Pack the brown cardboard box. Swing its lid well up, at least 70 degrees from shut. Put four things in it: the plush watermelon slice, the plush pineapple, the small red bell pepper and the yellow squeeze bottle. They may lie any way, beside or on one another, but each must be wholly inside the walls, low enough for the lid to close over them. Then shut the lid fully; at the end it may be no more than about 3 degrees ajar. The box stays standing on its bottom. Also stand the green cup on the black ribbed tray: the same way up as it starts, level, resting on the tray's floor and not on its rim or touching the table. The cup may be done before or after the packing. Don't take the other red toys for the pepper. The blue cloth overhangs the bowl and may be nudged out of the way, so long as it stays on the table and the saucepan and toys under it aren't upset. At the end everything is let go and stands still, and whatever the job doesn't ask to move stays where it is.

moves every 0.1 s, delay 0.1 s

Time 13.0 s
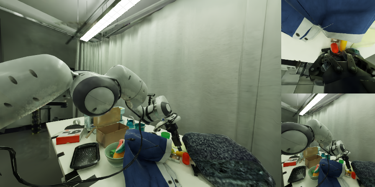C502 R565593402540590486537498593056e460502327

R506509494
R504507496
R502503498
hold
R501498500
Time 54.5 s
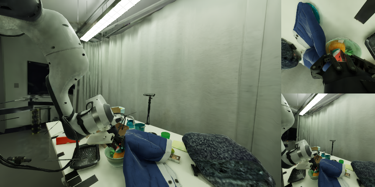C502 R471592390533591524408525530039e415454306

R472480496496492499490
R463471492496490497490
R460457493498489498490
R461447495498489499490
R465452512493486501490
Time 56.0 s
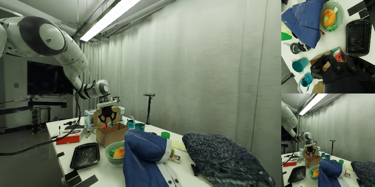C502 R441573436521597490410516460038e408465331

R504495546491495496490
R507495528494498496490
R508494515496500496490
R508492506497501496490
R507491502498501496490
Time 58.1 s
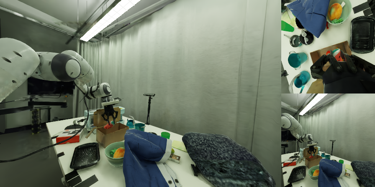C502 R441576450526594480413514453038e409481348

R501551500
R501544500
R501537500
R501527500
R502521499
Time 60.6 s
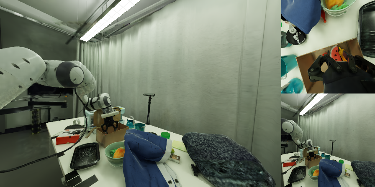C502 R441598450526595482413515453060e411487352

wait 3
R498490503
R495479505
R496462502501501500505
R498448498501502500505
R506451479505510502527
R512460462509516503524
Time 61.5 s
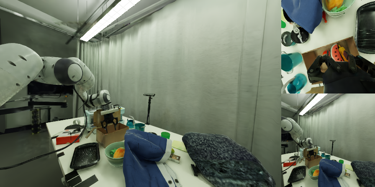C502 R440592452526595485413516454065e410485351

R520475439515525504521
R525485424520530504512
R525494412524532501500
R522499406525533499500
R516506401525533497500
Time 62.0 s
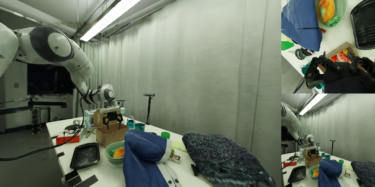C502 R452581437520598502403521491089e411466332

R513512399524533496500
R513514407522530494500
R505510431516521495500
R504507445514517495500
R502505460512514496500
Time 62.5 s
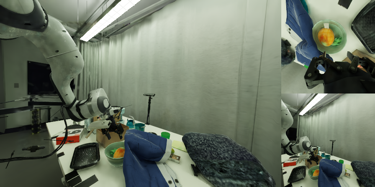C502 R461586406531593519409523536089e410454312

R506506464511514494500
R506505472508510495500
R508506472508510494500
R508503480506508495500
R509503482506507495500
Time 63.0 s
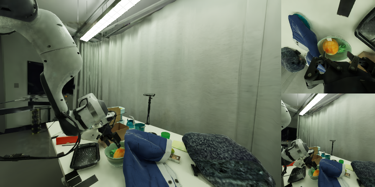C502 R463590393539589524418521554089e410453307

R509502484505506495500
R508499490503503495500
R507497495502501496500
R506495499501499496500
R506495500500498496500
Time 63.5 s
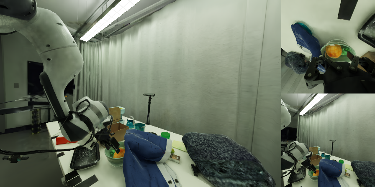C502 R464593389542587525423520561089e411453306

R506495500500498496500
R507494501500498496500
R507495501500498497500
R507495501
R506497501
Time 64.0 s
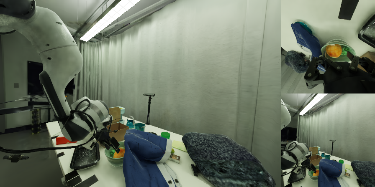C502 R464592388543586526423520560089e411453306

R504498501
R502500502
R500501502
R500501502
hold
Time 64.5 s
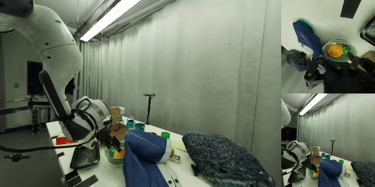C502 R465591388545586526423522560089e411452305

hold
hold
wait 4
R505511505503499500500
R510520509507497500500
R513527512508497501500
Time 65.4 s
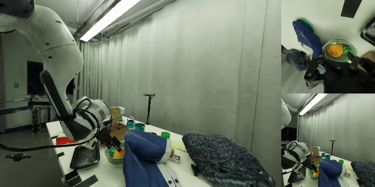C502 R466591389546584528423522559089e412453306

R513532515507498504500
R510532516504499505500
R507531515502500505500
R504527513501500505500
R503523511501500505500
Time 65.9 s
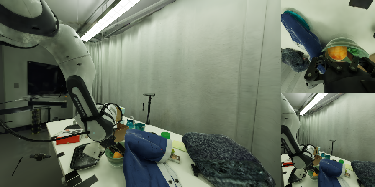C502 R472600392546582535421520559089e417458317

R502515507501500504500
R500510504500500504500
R498506500500501504500
R496505498500501504500
R496505497500501504500
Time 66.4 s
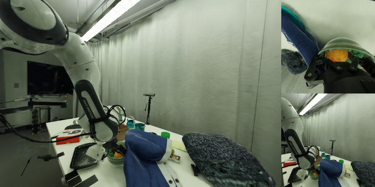C502 R474603395546582536421519558089e419461321

R496505497500501504500
R496505497499500503460
R497504498499500502460
R498504498499500501460
R499503499500500501460
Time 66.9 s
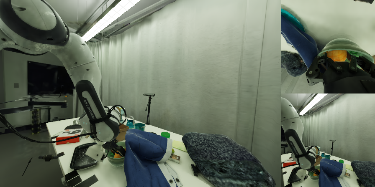C502 R473604395544583535421517559076e420461321

R499503499500500501460
R499502499500500501460
R499502499499500500460
R499502499
R499502499
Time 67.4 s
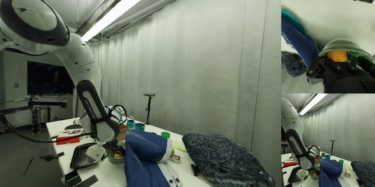C502 R473604395543583536421516559075e420461321

R499502499
R499502499
R499502499
R499502499
R499502499
R499501499
R496493496498502502490
R494484494497504505490
R488473491497504506490
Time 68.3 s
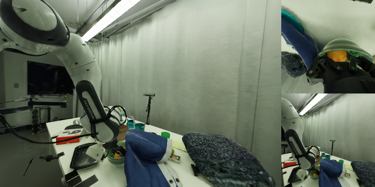C502 R473604395542584534422515560075e420461321

R482463488498502505490
R476453489498499503490
R477454489
R472448489498495501490
R476451493496495501490
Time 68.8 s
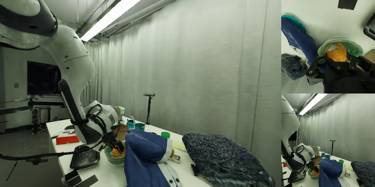C502 R468597395536588529422512561075e415457316

R481459492495495500490
R481461497492494501490
R480462501489494502490
R480460506488493503490
R477462530485484504490
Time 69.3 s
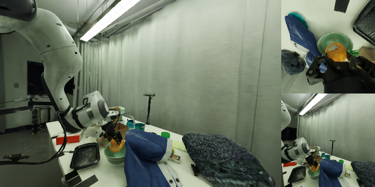C502 R464587398532591525418514555075e410453307

R478464552483475504490
R481470573484468501490
R483477587485464498490
R487486594489463493490
R490491597491462489490
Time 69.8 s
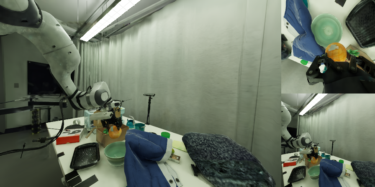C502 R456576419524595518405520522075e406454313

R491493597494463486490
R492492597496464484490
R493492597498467483490
R495492598499470483490
R497494590501475485490
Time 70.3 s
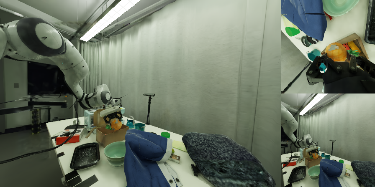C502 R451577450528592525408534481075e406464332

R498495582501479487490
R501494564501485490490
R502492550502489492490
R504488532501494494490
R504484519501497496490
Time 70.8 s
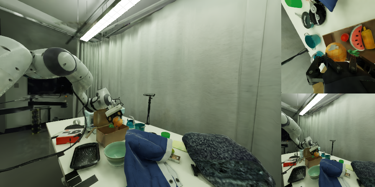C502 R448581476533588534421545458075e406479347

R503482511501498497490
R503481506
R503481503
R503482503
R502485501
